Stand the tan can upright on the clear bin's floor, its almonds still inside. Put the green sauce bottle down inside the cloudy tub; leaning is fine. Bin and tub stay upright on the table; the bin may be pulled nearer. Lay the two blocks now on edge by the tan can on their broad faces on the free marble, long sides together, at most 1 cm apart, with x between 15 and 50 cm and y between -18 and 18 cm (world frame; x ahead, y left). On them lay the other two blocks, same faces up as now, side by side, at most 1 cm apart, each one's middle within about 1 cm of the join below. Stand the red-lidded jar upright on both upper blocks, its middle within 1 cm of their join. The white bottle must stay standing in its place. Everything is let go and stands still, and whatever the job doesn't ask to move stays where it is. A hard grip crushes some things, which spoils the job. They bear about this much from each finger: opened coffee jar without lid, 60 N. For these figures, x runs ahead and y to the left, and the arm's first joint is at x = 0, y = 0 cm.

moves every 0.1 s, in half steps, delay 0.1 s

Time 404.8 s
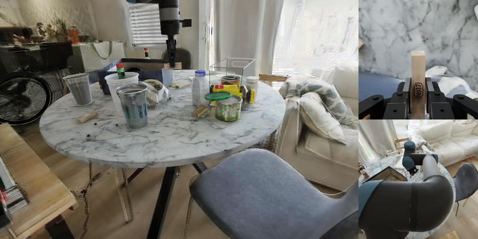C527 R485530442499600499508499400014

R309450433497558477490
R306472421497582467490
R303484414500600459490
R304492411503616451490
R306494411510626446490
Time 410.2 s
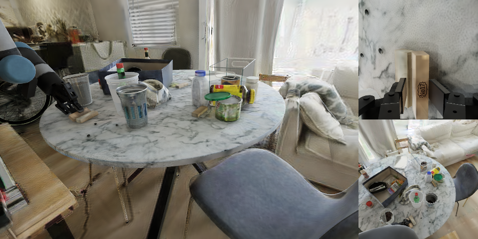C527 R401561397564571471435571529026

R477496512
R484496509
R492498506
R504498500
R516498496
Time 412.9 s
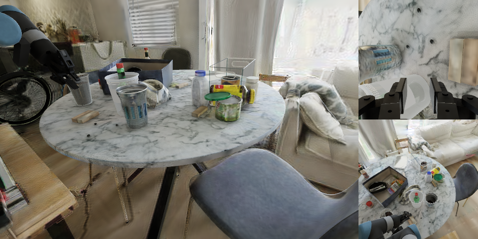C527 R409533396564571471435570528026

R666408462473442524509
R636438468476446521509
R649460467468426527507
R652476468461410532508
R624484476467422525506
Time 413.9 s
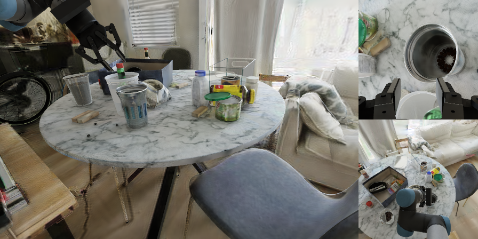C527 R450520387556582492426546452039

R660534467451340512500
R662550466451332503500
R663564466456324493500
R665576465458316483500
R669584463460310478500
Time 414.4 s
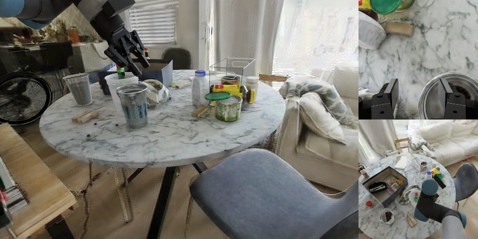C527 R469524384548587510472526408044

R671590462462304473500
R669600468466310471500
R667610473470316471500
R652618485476340473500
R636622497479364476500
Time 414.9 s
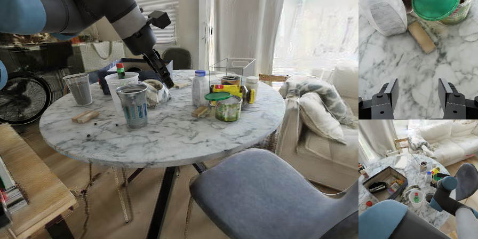C527 R487535380539587530543511411044

R609612506486398482500
R579594512492432486500
R549564512497462493500
R525538509498482496500
R514518507499492498500
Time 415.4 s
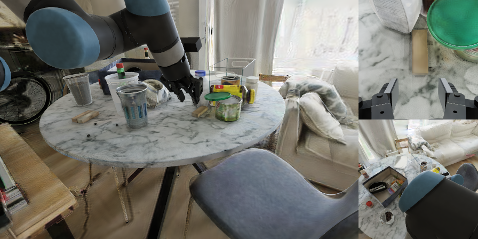C527 R502549381528587541581501442044

R508508503
R506502504
R503498503
R503498503
hold
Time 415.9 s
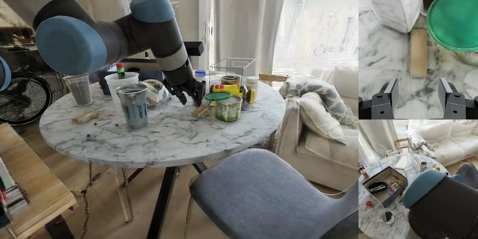C527 R503551381528587541583500444044

hold
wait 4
R502508504
R504516509
R510532518500502500500
R517544525
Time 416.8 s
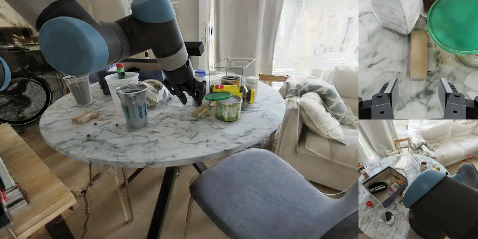C527 R503552382528587541583500444044

R521552528
R521558530500504500500
R520552526
R516544522
R511534517
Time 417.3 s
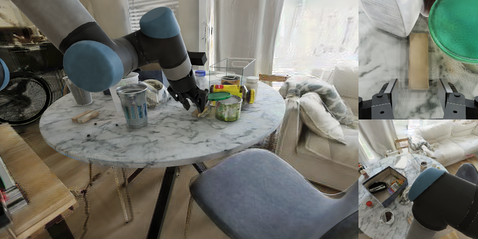C527 R506559386528587541582500443044

R509524511
R506516508
R504508505
R503504503
hold
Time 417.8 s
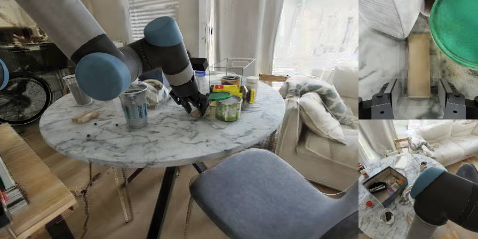C527 R507563388528587541582500442044

hold
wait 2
R499500498500500500460
R499500498500500500460
R499500498500500500460
hold
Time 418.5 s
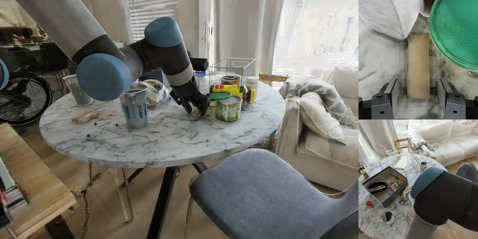C527 R508563388529587541582500442040

R499500498500500500464
R499500498500500500477
R494498496500500500476
R489496494500500500476
R478486490
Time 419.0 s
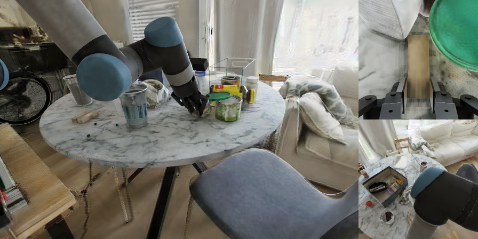C527 R508563388529587541582500442024

R470476486
R469446487
R469418487
R463382494500506500490
R459356500499510503490
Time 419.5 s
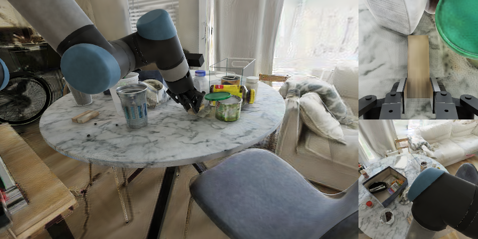C527 R504558386529587541582500442024

R432340509497522503490
R409330515496532506490
R379328521495544509490
R356328524493552509490
R339336525492558512490
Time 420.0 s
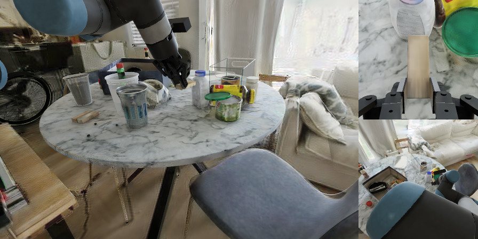C527 R493535387531588536574501432024

R326342526491560510490
R314368527493562509490
R303390527494564507490
R289424531495564504490
R278450531494564502490
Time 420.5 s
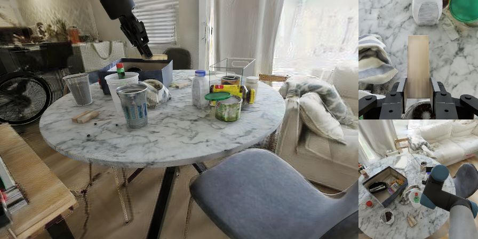C527 R467513391535591521549501413023

R270472532496564500490
R266486532497564497490
R268498531496564495490
R270506530498564494490
R296536526499564492490
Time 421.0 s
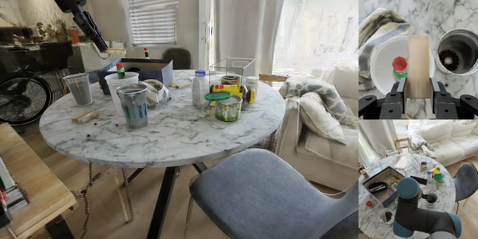C527 R434508396539592506517499402024

R320564522500564489490
R363612515499564487490
R398652511500564485490
R431672505500558485490
R451680501500554485490
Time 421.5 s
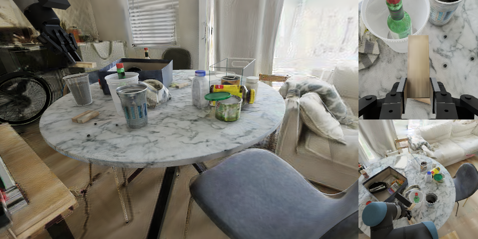C527 R409520400543590491484498401024

R467652499499542487490
R475624498500534489490
R484582498500522494490
R490550498500514496490
R493526499499506498490
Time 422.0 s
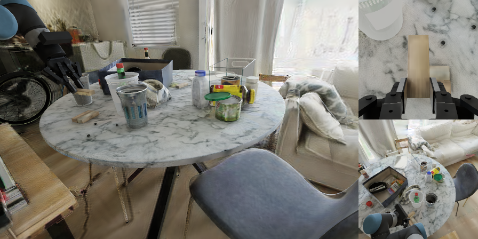C527 R404542400546587482463500407024

R496512500
R497506499
hold
hold
hold
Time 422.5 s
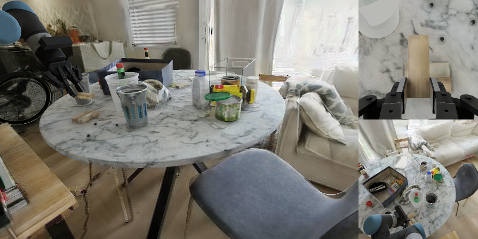C527 R403544400546587480461500408024

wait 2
R500508500
R498514501
R498534501500502500490
R496552502
R496566502
R496576502500504500490
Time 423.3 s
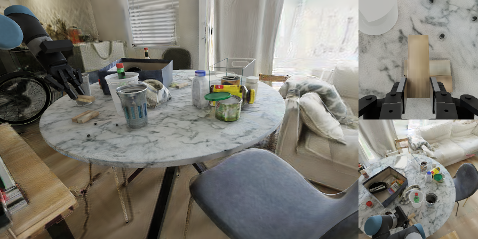C527 R403548400546587480461500408024

R496568502
R497560499
R497544499
R499532498
R500518500
